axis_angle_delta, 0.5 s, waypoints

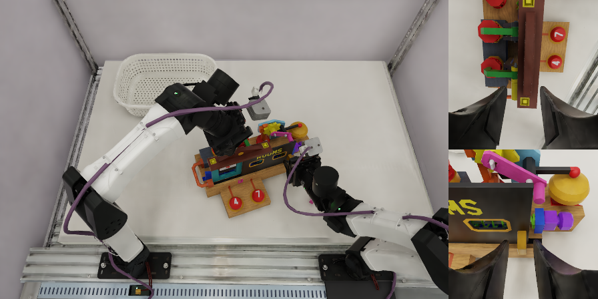R 283 -137 102, 91 34 -24, 35 -94 -1, 32. L 249 45 247, 22 -50 -84, -93 -37 -2, 41. Camera -182 46 958, 50 1 -86, 1 -100 -1

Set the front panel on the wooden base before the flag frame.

right position: 0.0 0.2 0.0; rotation: 0.04 -1.00 0.00 0.9; gripper: 3.0
left position: 0.0 -0.1 0.1; rotation: -0.80 -0.25 -0.54 0.5; gripper: 4.1
